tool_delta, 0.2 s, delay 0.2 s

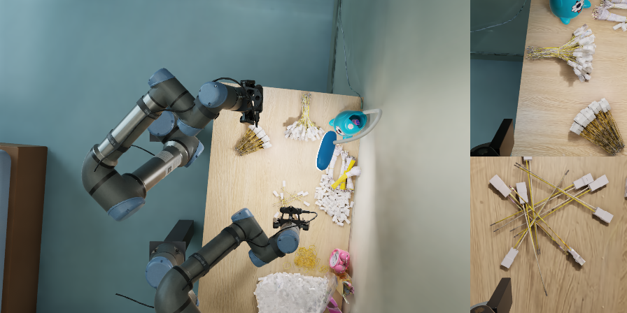R 243 1867 -318, 17 98 11, 99 -16 -4, 88. L 83 1562 138, 49 87 -2, -2 -1 -100, 87. Camera 1995, 0 100 -3, 100 0 0

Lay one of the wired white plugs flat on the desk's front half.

R495520523511494458500
